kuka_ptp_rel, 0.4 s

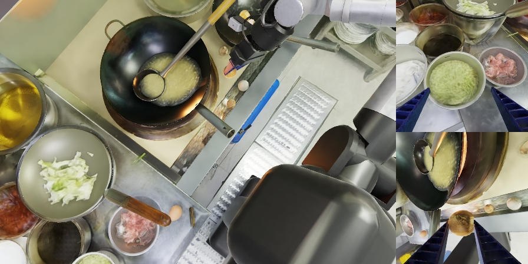R joints -28 -112 40 -106 -137 46 -76, 345 -352 197, 33 39 -86, -30 -82 -49, 42. L joints 52 44 44 -124 109 48 145, 246 418 174, 75 -31 -59, -38 -93 0, 103. Camera 212 4 981, 12 -17 -98, -80 -59 0

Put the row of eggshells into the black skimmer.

R: PTP_REL {A1 6.70, A2 1.09, A3 -0.78, A4 3.96, A5 22.37, A6 -8.88, A7 16.94}
R: GRIP(39.2)
